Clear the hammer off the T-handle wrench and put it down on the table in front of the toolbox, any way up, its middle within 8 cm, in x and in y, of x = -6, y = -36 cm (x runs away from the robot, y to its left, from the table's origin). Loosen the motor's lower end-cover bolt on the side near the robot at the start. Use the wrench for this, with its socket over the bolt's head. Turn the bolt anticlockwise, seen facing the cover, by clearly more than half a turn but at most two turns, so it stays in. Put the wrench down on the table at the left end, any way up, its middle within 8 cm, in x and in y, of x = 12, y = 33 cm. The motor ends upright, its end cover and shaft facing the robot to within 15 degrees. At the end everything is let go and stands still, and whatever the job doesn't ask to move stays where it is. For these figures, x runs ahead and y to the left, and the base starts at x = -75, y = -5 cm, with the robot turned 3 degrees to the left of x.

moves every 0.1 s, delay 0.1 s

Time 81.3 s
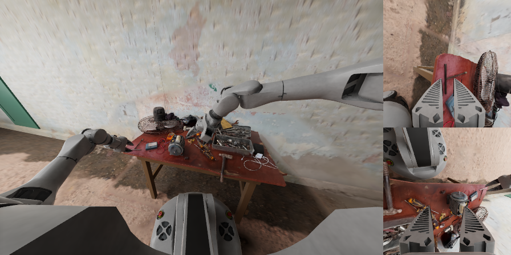C527 R506594385463584540410457505101e612513307 L384628413502574568505432574035e393563270 E500527

L500480460e482487460
L501478459e481480460
L497488473
L501503488
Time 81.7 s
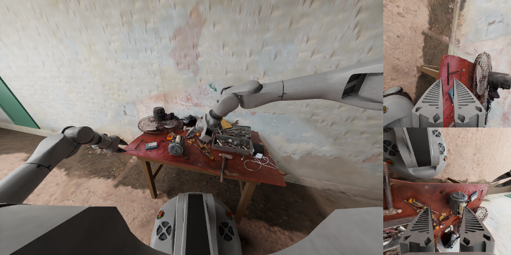C527 R506594385463584540410457505101e612513307 L383619400502574567505433574035e388560258 E500527

L502504496
L502501498
L502501498
L502501499
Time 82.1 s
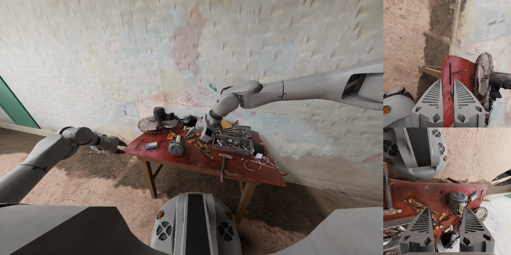C527 R506594385463584540410457505101e612513307 L384620400502574567505433574035e387560257 E500527

hold
hold
hold
hold
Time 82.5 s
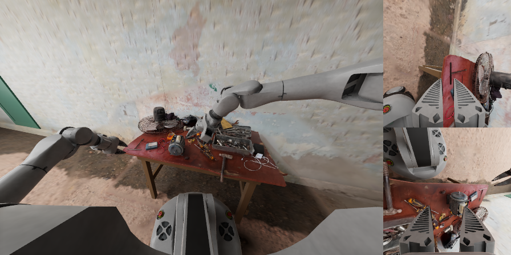C527 R506594385463584540410457505101e612513307 L384620399502574567505433574035e387560256 E500527

hold
hold
hold
hold
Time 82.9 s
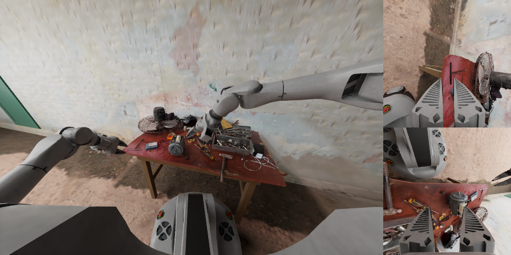C527 R506594385463584540410457505101e612513307 L384620399502574567505433574035e387560256 E500527

hold
hold
hold
hold
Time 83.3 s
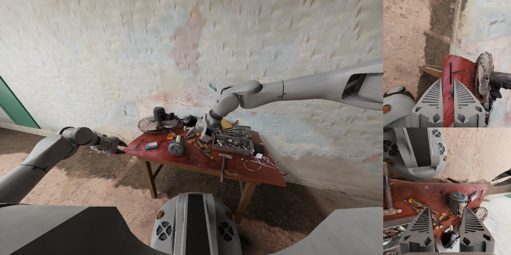C527 R506594385463584540410457505101e612513307 L384620399502574567505433574035e387560256 E500527

done
